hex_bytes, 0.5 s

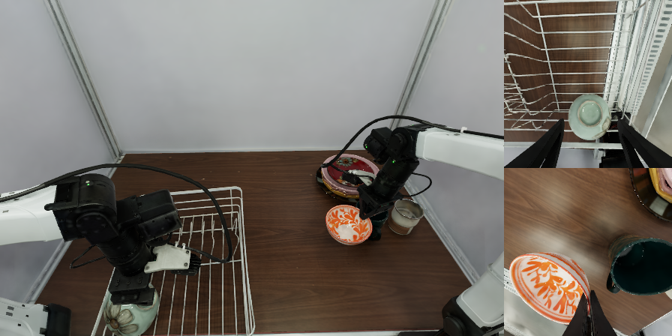R 291 530 450, -22 98 -1, 87 20 44, 4. L -207 504 256, 6 100 4, 7 4 -100, 69. Camera 657, -1 63 77, 100 1 0

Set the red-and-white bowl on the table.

8057FF8027FC80D809FFF7F58038008027FC803450
